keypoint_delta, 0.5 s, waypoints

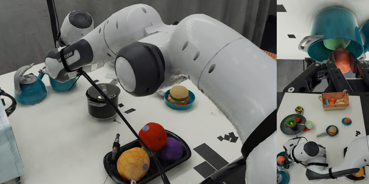R -299 596 1045, -38 76 53, -81 1 -59, 31. Camera 698, 0 57 82, 100 0 0

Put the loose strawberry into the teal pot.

R504512508473500482522498519
